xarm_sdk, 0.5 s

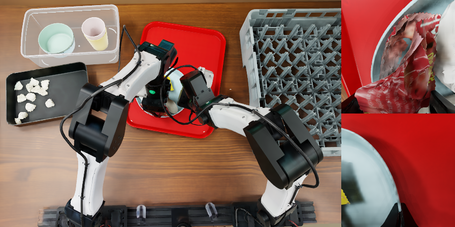R 381 -46 22, 53 16 -83, -21 -92 -32, 3. L 333 53 42, -22 -6 -97, 96 -21 -21, 57. Camera 17 27 914, 32 -1 -95, -3 -100 0
right.set_servo_cartesian([380.9, -46.2, 22.0, -159.1, -27.4, -22.7])
right.set_gripper_position(26)
left.set_servo_cartesian([332.5, 53.1, 42.3, -168.0, 6.0, 78.7])
left.set_gripper_position(510)

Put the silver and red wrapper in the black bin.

right.set_servo_cartesian([381.5, -46.7, 22.3, -159.1, -27.4, -22.9])
right.set_gripper_position(0)
left.set_servo_cartesian([341.9, 57.3, 90.9, -171.3, 7.0, 78.5])
left.set_gripper_position(464)
